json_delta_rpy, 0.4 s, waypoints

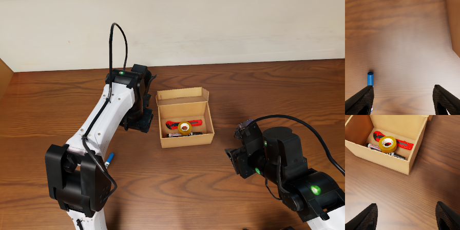R 261 -147 203, 63 31 -72, 44 -90 0, 54. L 375 159 137, 1 11 -99, -30 -95 -11, 55. Camera 43 31 792, 50 0 -87, -4 -100 -2

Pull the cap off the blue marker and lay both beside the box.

{"right": {"position": {"x": -0.1, "y": -0.1, "z": 0.1}, "rotation": {"roll": 0.0, "pitch": -0.1, "yaw": 0.0}, "grip": 0.58}, "left": {"position": {"x": -37.0, "y": 109.1, "z": -36.6}, "rotation": {"roll": -2.3, "pitch": 13.0, "yaw": -7.8}, "grip": 0.58}}
